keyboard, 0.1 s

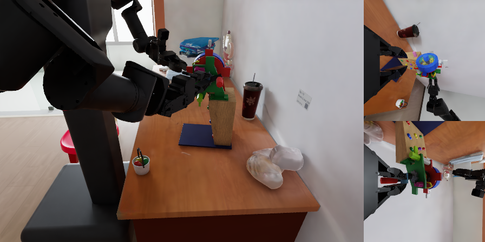R 78 249 696, 64 -1 77, -1 -100 -1, 13. L 0 302 987, 62 21 -75, -77 0 -64, 25. Camera 552, 0 51 86, 100 1 0

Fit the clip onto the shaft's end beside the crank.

R> r2 x7
